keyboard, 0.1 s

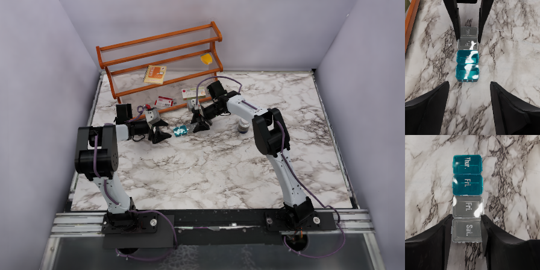R -32 935 565, -84 49 -23, -29 -4 96, 39. L -141 894 524, 92 26 28, 29 0 -96, 57. Camera 962, 1 87 49, 100 -1 0

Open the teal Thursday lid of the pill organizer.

R> x13 L> x1
